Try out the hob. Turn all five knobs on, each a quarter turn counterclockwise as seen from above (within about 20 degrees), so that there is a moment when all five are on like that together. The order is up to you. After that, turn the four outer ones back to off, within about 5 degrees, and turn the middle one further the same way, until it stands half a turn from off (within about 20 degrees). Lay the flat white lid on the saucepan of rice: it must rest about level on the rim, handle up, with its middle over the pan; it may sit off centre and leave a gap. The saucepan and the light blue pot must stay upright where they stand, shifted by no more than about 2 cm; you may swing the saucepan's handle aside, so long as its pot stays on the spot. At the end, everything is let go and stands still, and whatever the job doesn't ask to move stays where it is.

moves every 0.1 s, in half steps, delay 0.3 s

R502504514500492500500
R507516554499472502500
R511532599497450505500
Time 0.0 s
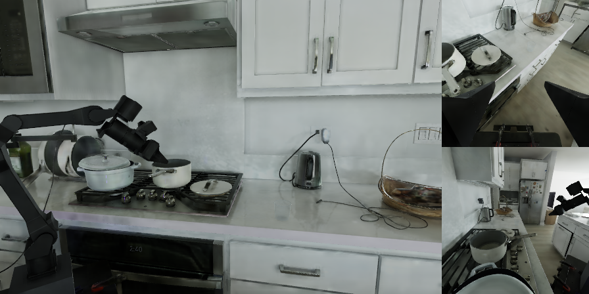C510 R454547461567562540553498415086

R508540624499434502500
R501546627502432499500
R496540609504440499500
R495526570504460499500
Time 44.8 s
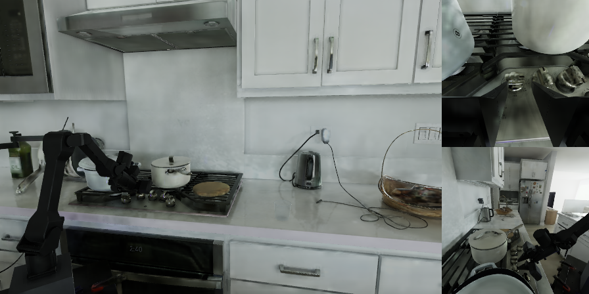C510 R408601539521561576596500473039

R511502516
R501502512
R491502507
R490502503500502500495
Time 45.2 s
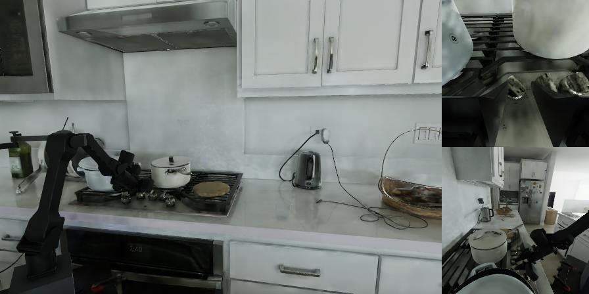C510 R409601542521561576596500474039

R496502501500502500495
R502502499500500500490
R502502499500500500490
R500502500498500501490
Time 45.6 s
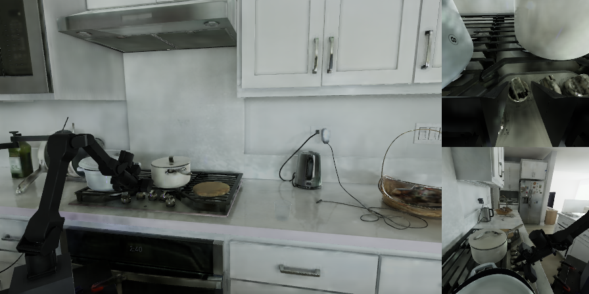C510 R407602543521561576596500473031

R502502499498502501490
R504488499500500500531
R501478498500500500533
R501470496500500500525
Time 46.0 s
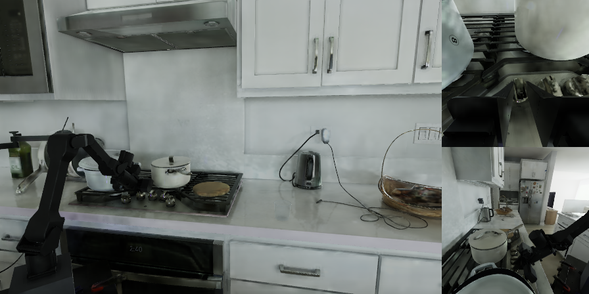C510 R407602543521562576596500473019

R498466499
R498480499
R490492493500500500490
R481500485500500500495
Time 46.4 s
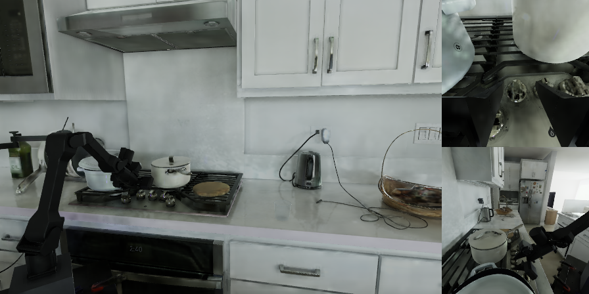C510 R408597542522562576596500472052

R476502482500500500496
R476502482
R476502480501500502494
R476502480501498502506
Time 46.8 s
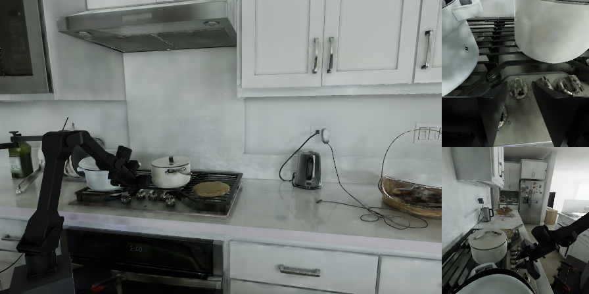C510 R405596540522562576596500472045

R476502480
R484500488
R484504488
R481504485
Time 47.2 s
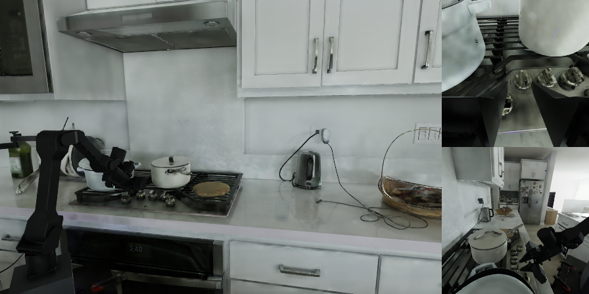C510 R401597536521562576596501473040

R478508481
R478508481
R478506481
R478506481
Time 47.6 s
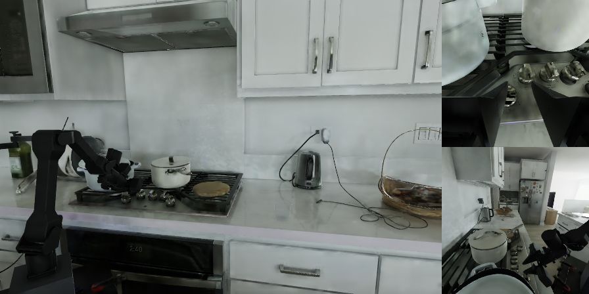C510 R398598532521562576596500473040

R478506481
R482506486
R491514496
R499524502
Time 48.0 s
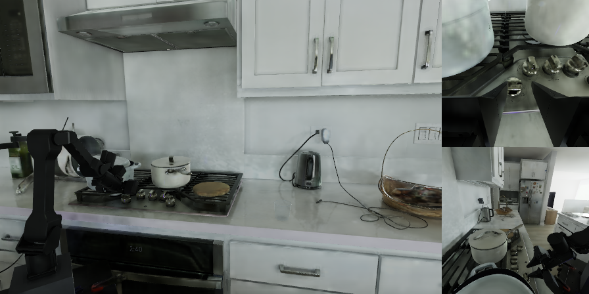C510 R394599528521562576596500473040

R501524502
R499512513
R502504522
R502500522
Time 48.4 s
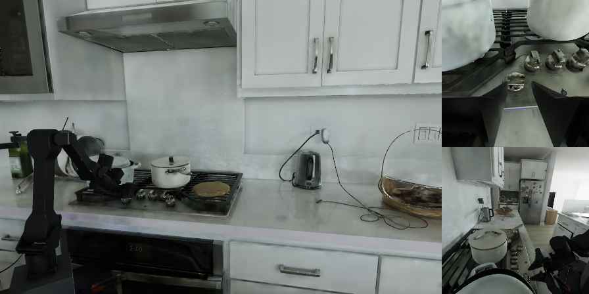C510 R393603528521562576596500472040

R505500519
R507500517
R504500513
R496500507500500500495
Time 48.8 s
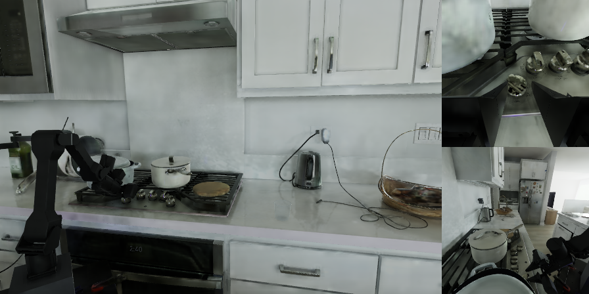C510 R394603532521561576596501473040

R487500506500500500495
R488500503
R494498502500500500490
R496498501500500500495
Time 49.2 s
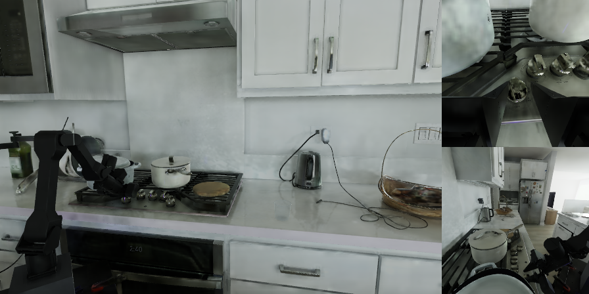C510 R393604534521561576596500473033

R498498501500500500490
R500498500500500500490
R499500502500500500490
R501500502500500500492
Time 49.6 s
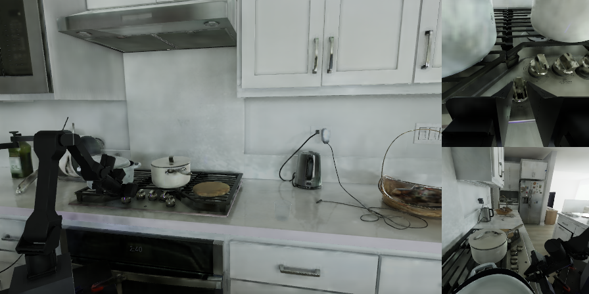C510 R393604534521562576596500473021

R500486500500500500540
R499476498500500500540
R499470498500500500540
R498470499500500500540
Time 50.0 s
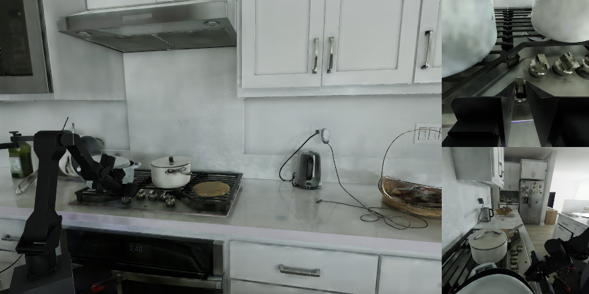C510 R393603534521562576596500473024

R498476499500500500522
R498488499500500500511
hold
hold
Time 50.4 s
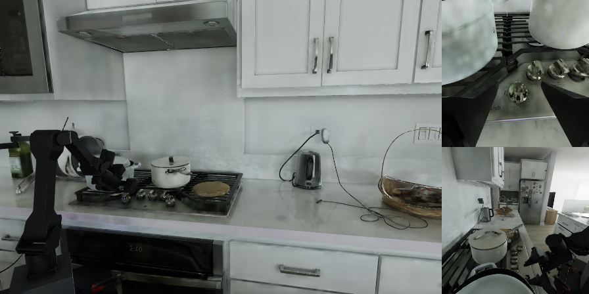C510 R393597533522562576596500472088

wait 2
R511496495498498501500
R537484475492496500500
R564468453484494501500
R574456431480492502500
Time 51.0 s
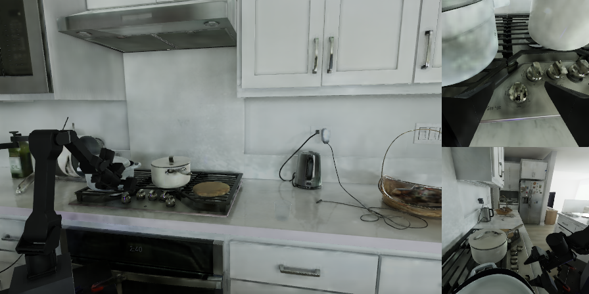C510 R393597533522562575596500472086

R571452420481492505500
R553458423485492506500
R531470448491494505500
R510486478
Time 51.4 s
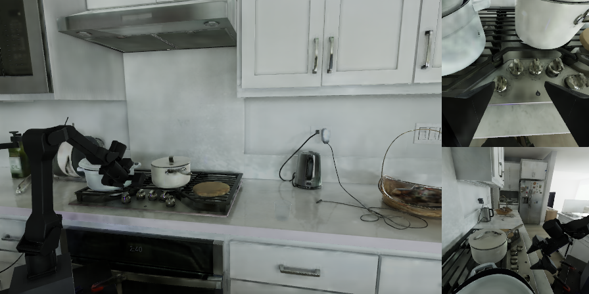C510 R408588519516572567597500477086

R501496496
hold
hold
hold
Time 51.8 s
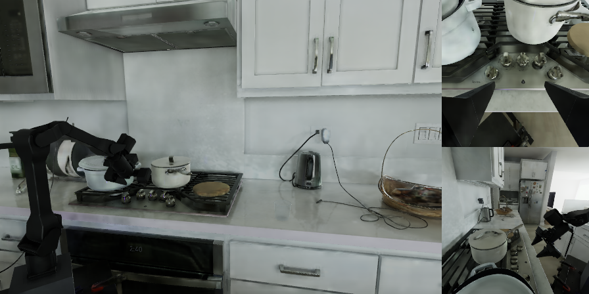C510 R411585514514574565598500479086

hold
hold
hold
hold
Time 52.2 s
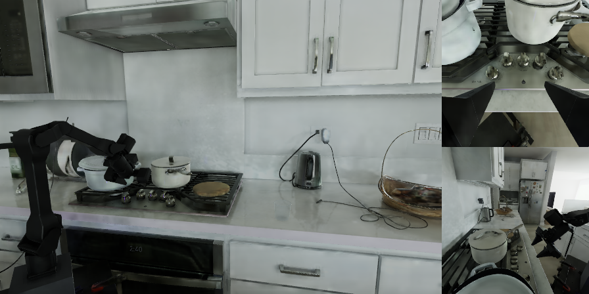C510 R411585514514574566598500479086

hold
hold
hold
hold
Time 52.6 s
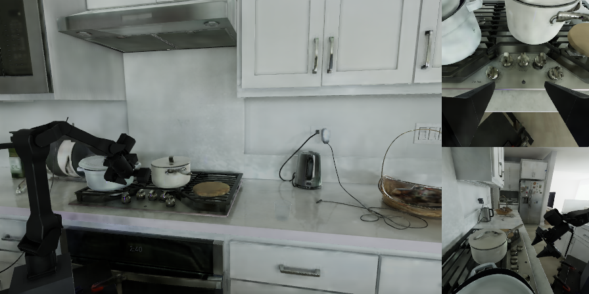C510 R411585514514574566598500479086

hold
hold
hold
hold
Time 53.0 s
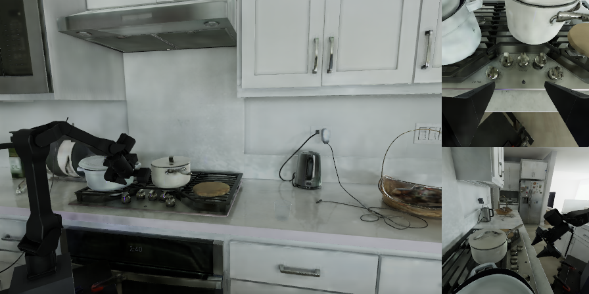C510 R411585514514574566598500479086

done
